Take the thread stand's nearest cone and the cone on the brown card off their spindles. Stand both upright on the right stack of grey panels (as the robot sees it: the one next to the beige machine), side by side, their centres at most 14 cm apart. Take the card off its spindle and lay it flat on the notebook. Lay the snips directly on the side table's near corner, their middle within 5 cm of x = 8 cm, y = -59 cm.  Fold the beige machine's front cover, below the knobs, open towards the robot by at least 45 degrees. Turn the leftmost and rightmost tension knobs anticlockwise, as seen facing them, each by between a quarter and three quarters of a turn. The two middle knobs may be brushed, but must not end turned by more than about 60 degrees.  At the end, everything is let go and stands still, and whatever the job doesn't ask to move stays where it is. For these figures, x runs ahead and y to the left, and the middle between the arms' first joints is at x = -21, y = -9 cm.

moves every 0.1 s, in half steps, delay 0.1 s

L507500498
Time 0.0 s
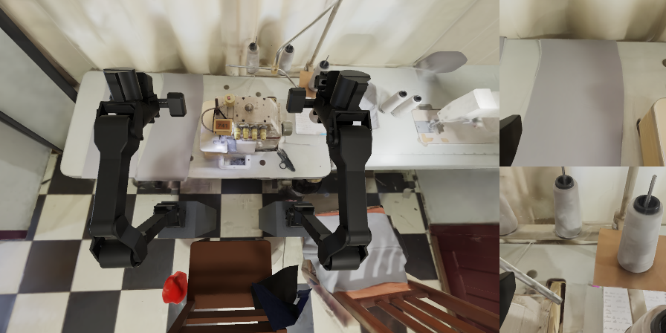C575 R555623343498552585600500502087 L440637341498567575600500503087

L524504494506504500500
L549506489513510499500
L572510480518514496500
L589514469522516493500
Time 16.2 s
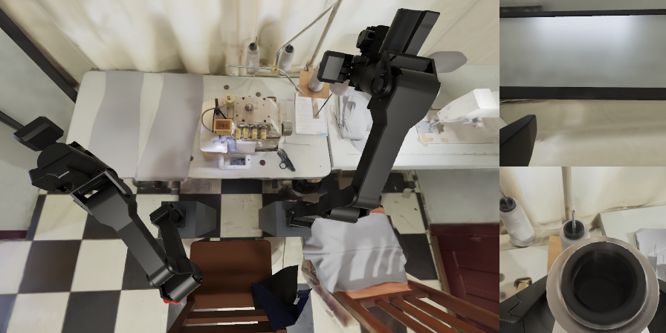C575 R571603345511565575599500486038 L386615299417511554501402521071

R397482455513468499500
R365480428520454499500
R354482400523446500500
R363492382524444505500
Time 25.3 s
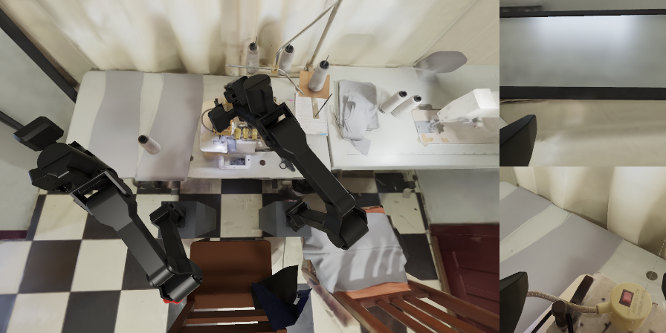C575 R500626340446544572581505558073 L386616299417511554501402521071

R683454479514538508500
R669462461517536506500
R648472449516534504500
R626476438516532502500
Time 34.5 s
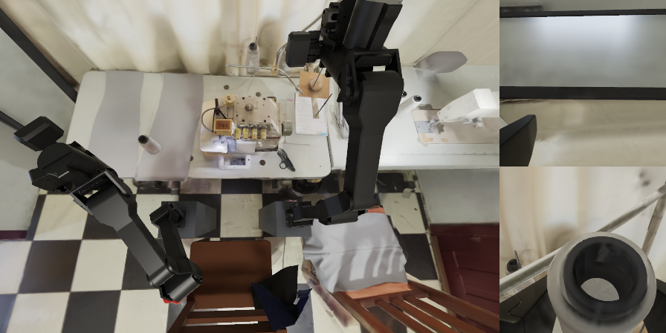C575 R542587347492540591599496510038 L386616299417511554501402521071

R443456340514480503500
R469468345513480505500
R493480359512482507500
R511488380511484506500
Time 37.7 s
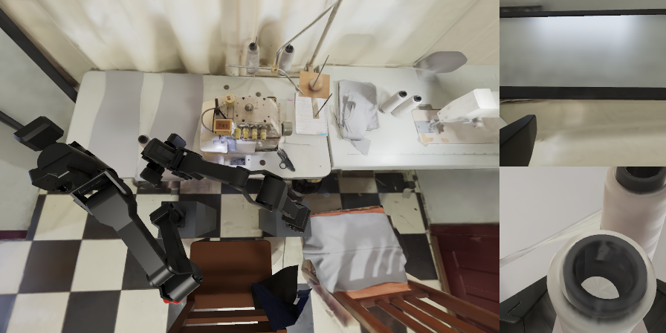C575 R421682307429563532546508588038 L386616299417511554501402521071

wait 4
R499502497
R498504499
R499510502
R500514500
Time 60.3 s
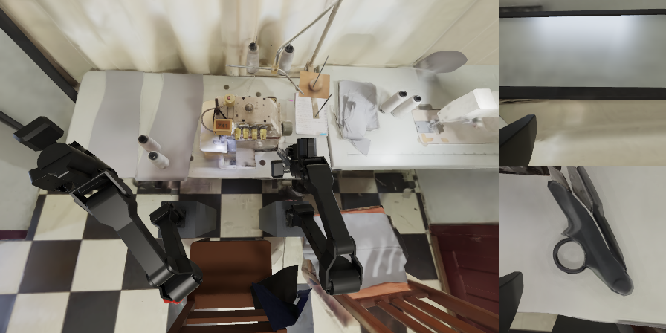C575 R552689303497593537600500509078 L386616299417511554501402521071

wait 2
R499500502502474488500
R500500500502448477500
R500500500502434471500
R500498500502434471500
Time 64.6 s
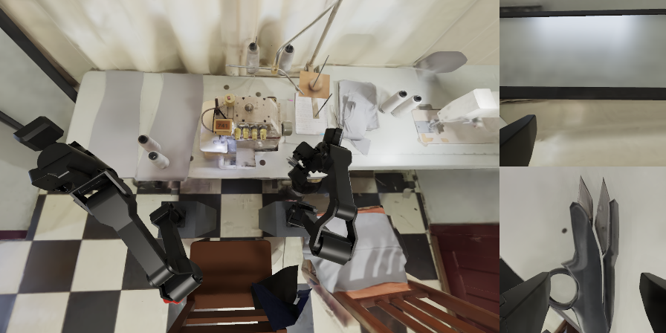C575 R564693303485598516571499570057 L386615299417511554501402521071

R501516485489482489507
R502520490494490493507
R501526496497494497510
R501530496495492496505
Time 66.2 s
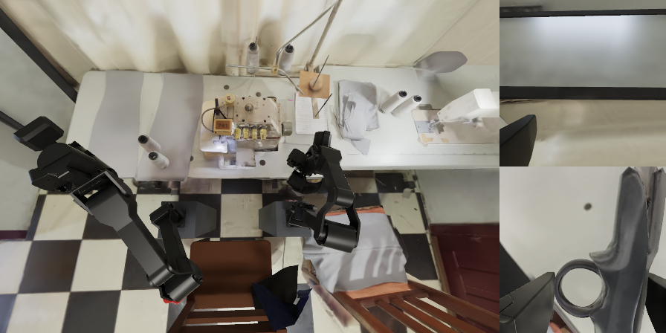C575 R564703300492599507559499581043 L386616299417511554501402521071

R512460513
R527418530
R522434526
R507480509
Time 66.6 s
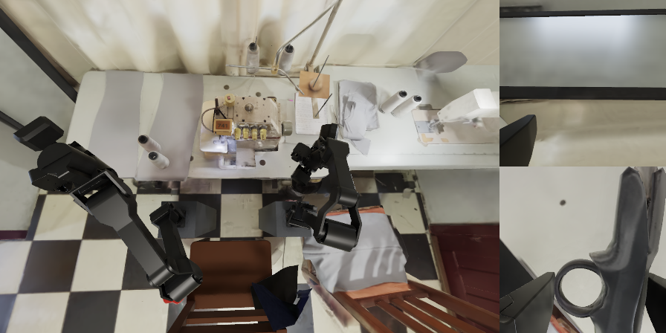C575 R568693304493600506559499581043 L386616299417511554501402521071

hold
hold
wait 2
R509498505
R536494524
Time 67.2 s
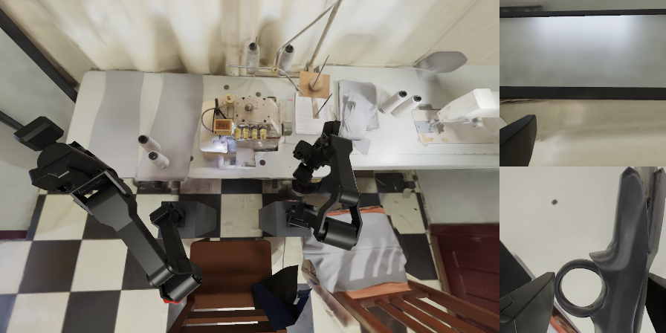C575 R568693305492600506560500580043 L386616299417511554501402521071

R574490547
R610492559501496498490
R643498558
R665510545499498497490
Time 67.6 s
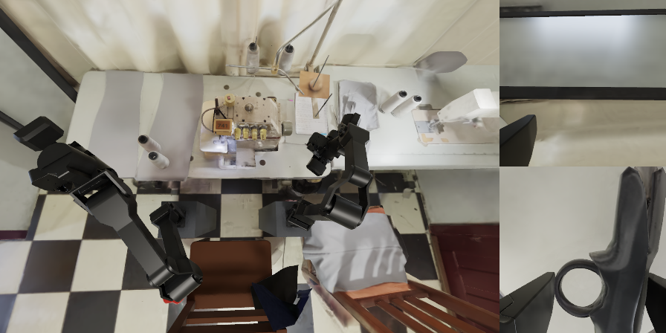C575 R588692315492600506559500581043 L386616299417511554501402521071

R669522523
R657530503
R627528492
R581520490
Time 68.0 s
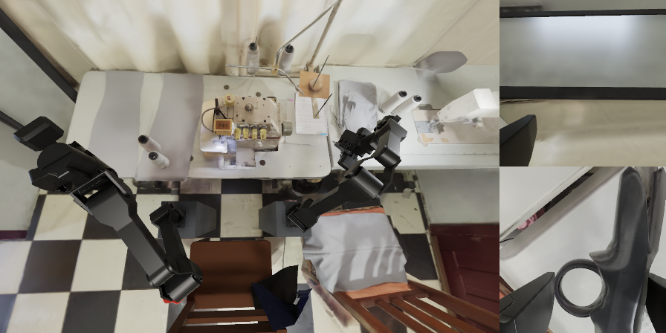C575 R619698317492599506559500581043 L386616299417511554501402521071

R532508495
R507502498
hold
hold
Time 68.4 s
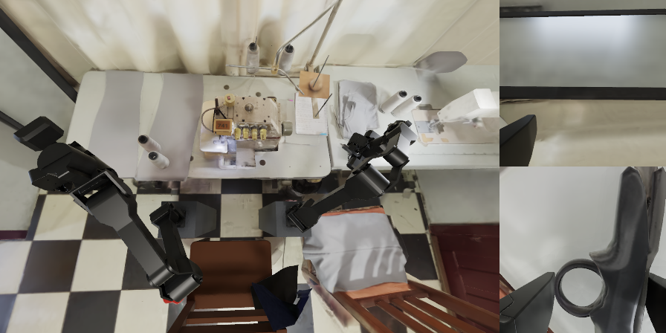C575 R623699316491599505558501581043 L386616299417511554501402521071

hold
R500504500
R501508503
R500510500
R498510499
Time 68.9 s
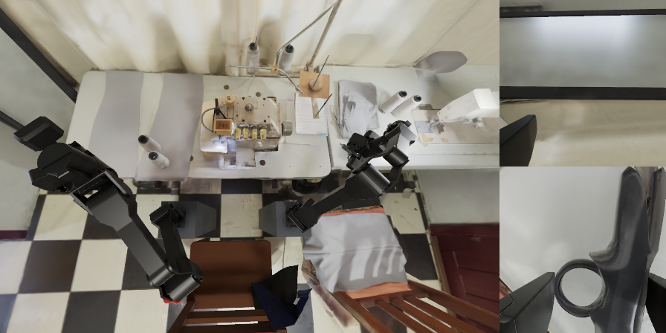C575 R623700316492599506558500581043 L386616299417511554501402521071

R500508500
R498506499
R500504500
R501504498501498498521
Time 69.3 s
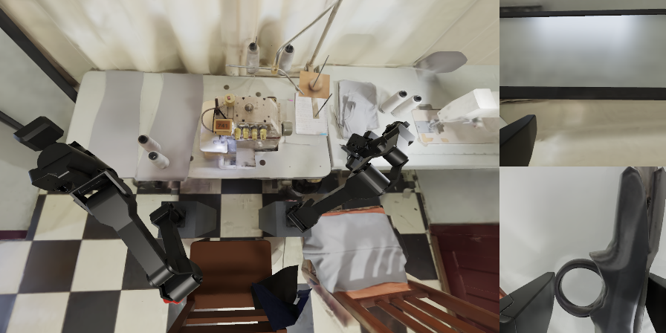C575 R623701316492599506558500581043 L386616299417511554501402521071

R499502497500498500521
R499500497500500500516
hold
hold
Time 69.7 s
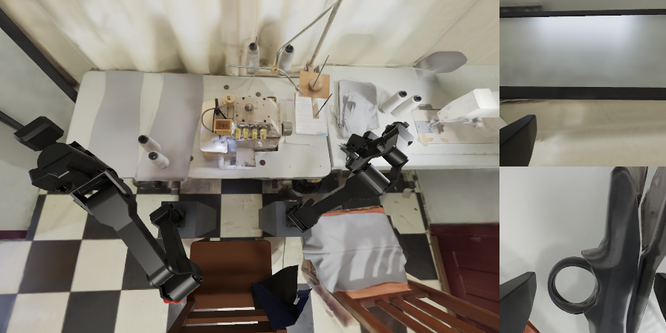C575 R623702316492599506558500582063 L386616299417511554501402521071

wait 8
R500468500
R498434499
R498450499497546503500
R500484500495594509500
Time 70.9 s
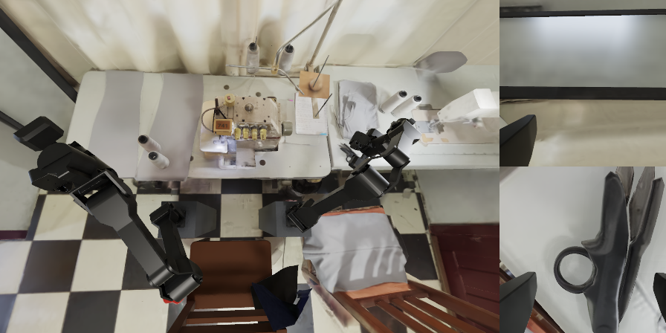C575 R622693316492600506564501577063 L386616299417511554501402521071

R502500501492618510500
R500502500492616510500
R500500500492616510500
R498500499494616511500
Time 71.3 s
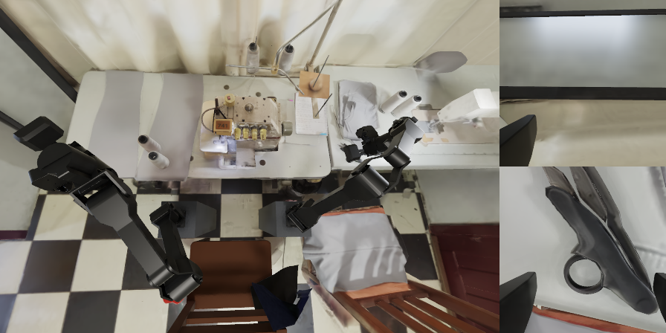C575 R623693316492599506600508504063 L386616299417511554501402521071

R500500500494618511500
R500502500492616510500
R500502500492616510500
R501500498492616510500
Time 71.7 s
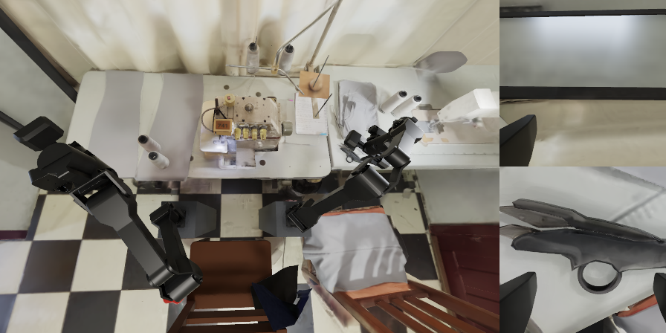C575 R623693317492599506571510430063 L386616299417511554501402521071

R489488513509578504500
R479476526526540493500
R473472533533518487500
R472472534533518487500
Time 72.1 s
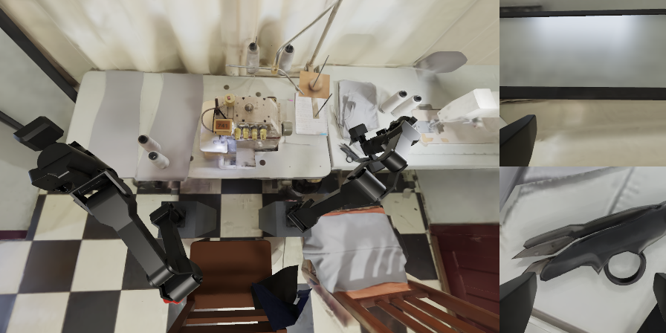C575 R620690320499598520539519410063 L386615299417511554501402521071

R473472533534520489500
R473472533536520490500
R473470533537518493500
R471468532536516494500
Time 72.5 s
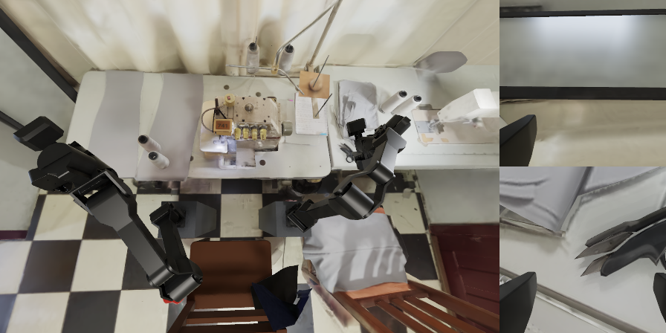C575 R614684327511590542529538412063 L386615299417511554501402521071

R470468534537514497500
R471470532537512497500
R470470534539510500500
R471470532540510502500
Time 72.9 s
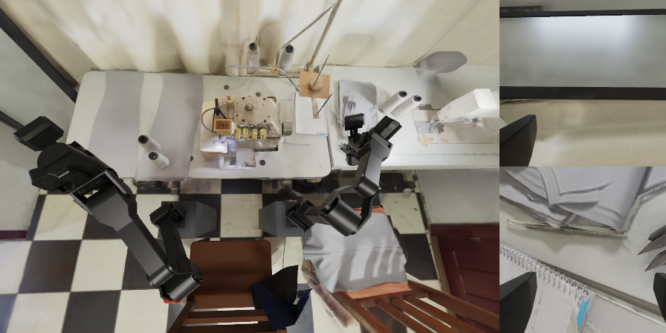C575 R609678334518576562522559422063 L386615299417511554501402521071

R468468533541508505500
R471468532541506505500
R471466532540504507500
R470468529540502508500
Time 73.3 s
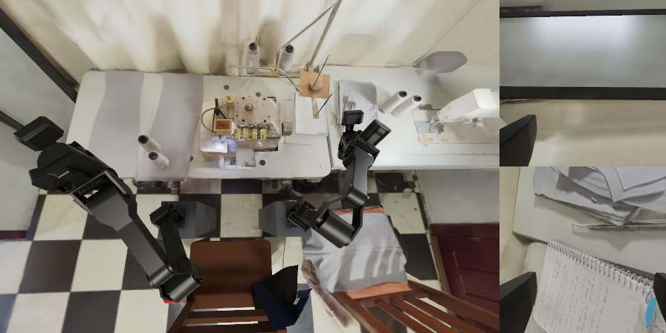C575 R603672340520556580517579441063 L386615299417511554501402521071

R469468531539498510500
R469470531539498510500
R470468529539496510500
R470470529538494512500
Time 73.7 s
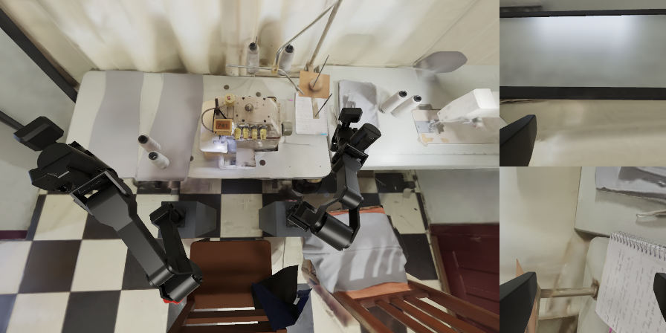C575 R597665347517533593511593465063 L386616299417511554501402521071

R472470530537490514500
R470472529536490513500
R468470529536488513500
R470470527537488514500
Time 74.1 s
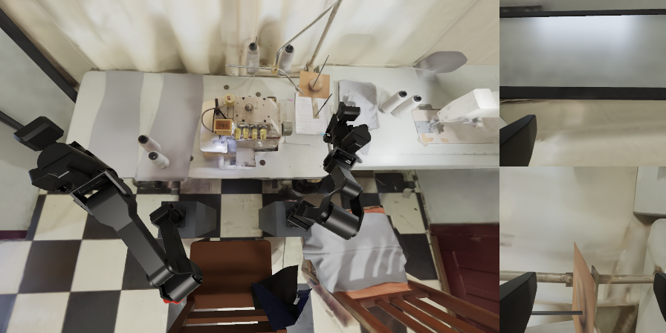C575 R591659353509509599504599490063 L386616299417511554501402521071

R484482515522494508500
R494494504507498503500
hold
hold
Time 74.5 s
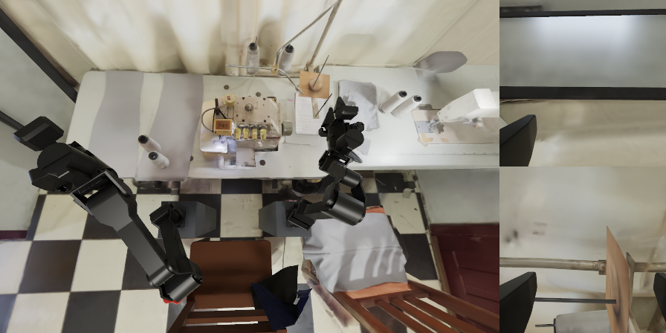C575 R589657355505499600500600501063 L386616299417511554501402521071

hold
hold
R495506519500498500500
R486518559500490500500
R474534591501484498500
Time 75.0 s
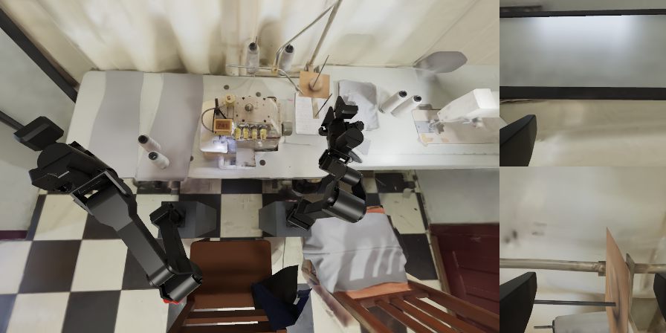C575 R588659360503500600500600500063 L386616299417511554501402521071

R473532577503488499500
R486518537
R499506508
hold
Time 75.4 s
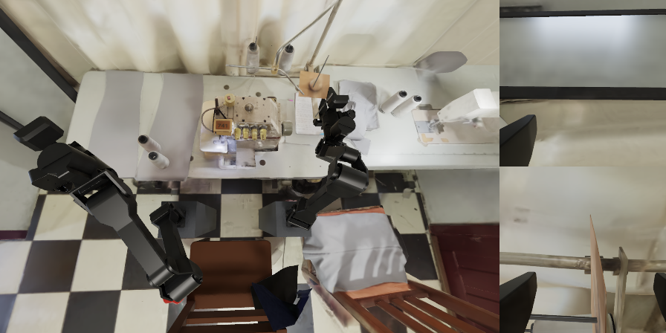C575 R585663370498499600501600501063 L386616299417511554501402521071

hold
hold
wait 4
R500498500500498500460
R500500500500498500460
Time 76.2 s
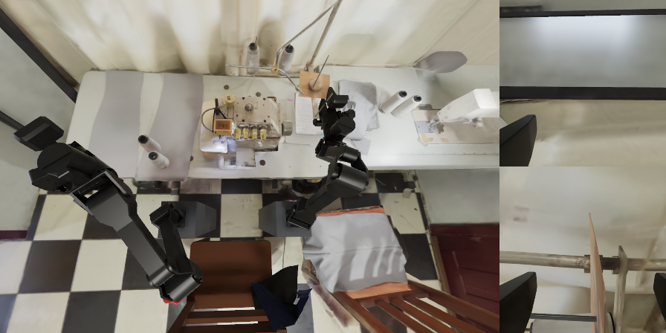C575 R585663370497499600501600501050 L386616299417511554501402521071

R500498500500500500460
R498500499500500500472
R500500500500500500494
hold
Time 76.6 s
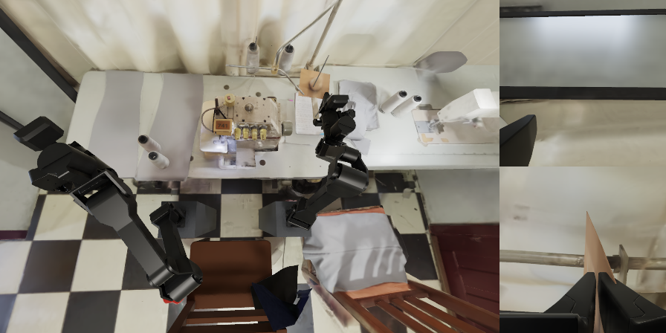C575 R585663370497499600501600501001 L386616299417511554501402521071

hold
hold
R499454502
R497414501
R495388502
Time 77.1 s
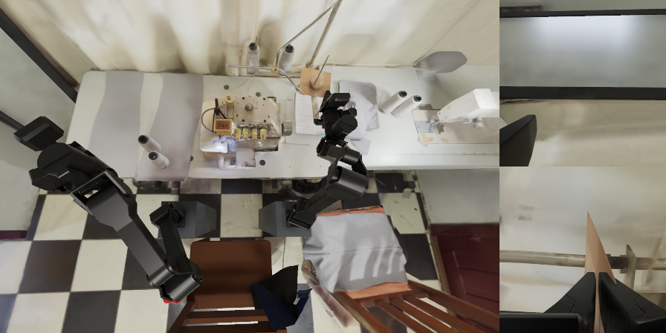C575 R584656370497500600501600500001 L386616299417511554501402521071

R495390502
R495388502
R496390500
R501390498
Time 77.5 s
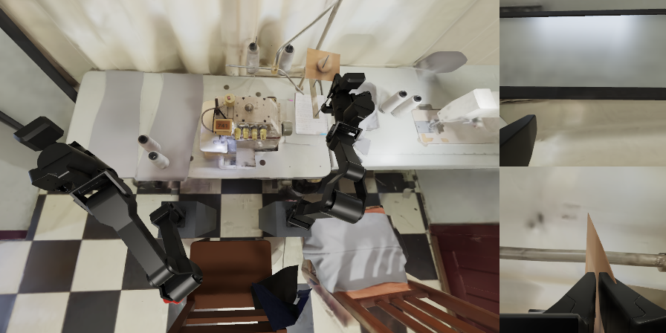C575 R583634371496500600501600500001 L386616299417511554501402521071

R508394496500502500499
R536404484502508501499
R557412472503514499499
R540456479500510500500
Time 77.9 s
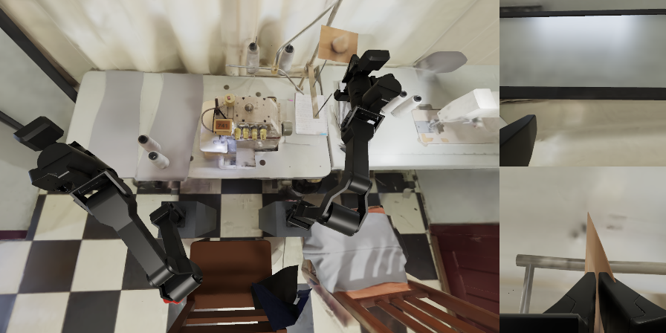C575 R591615369502499600500600501001 L386616299417511554501402521071

R511482493
hold
hold
hold
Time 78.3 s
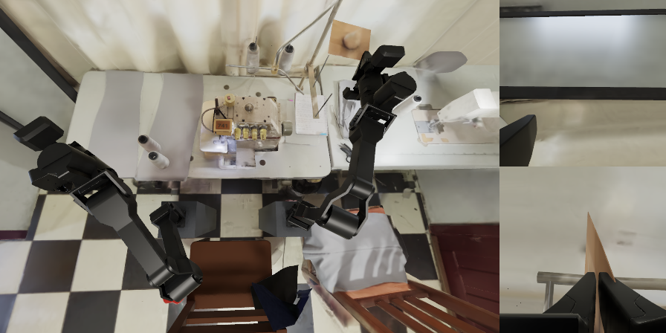C575 R592613368503499600500600501001 L386616299417511554501402521071

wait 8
R513512500498504499499
R538540506495516502499
R573580506489534507499
R599608499486548510499
R610626486484554509499
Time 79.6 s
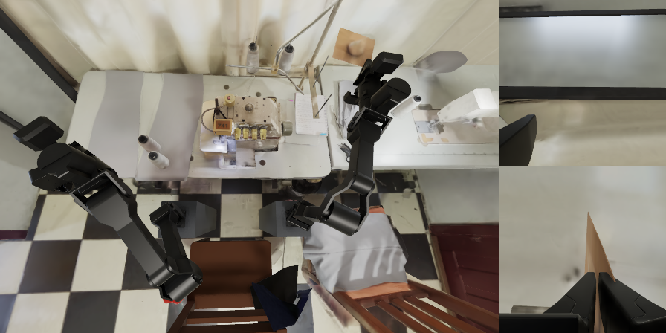C575 R604626368523506597497600495001 L386616299417511554501402521071

R612628469482554508499
R596616459483550506499
R574594457485542505499
R543560471490526503499
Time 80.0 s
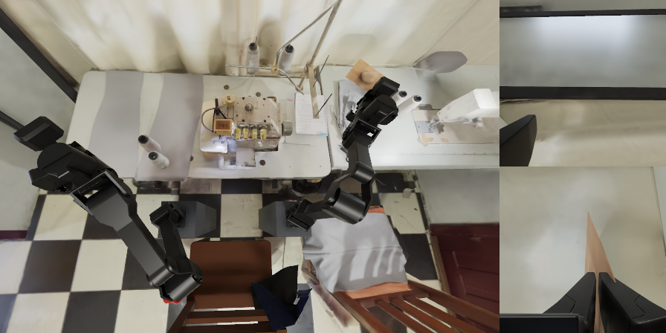C575 R623649360554518582490598485001 L386616299417511554501402521071

R520526486497512501500
R503504497
hold
hold
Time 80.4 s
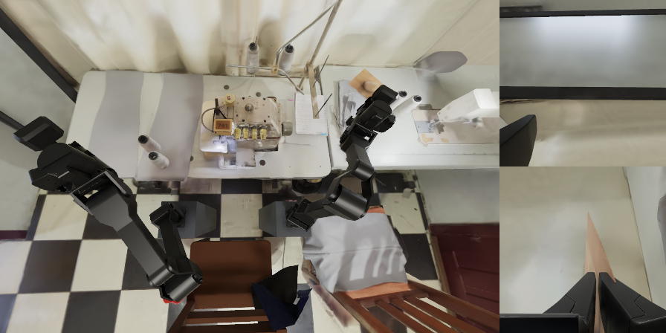C575 R625652358558519579489598484001 L386616299417511554501402521071

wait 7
R489518507495492502499
R455560522485474507499
R411610531472454513500
R376640528466438517499
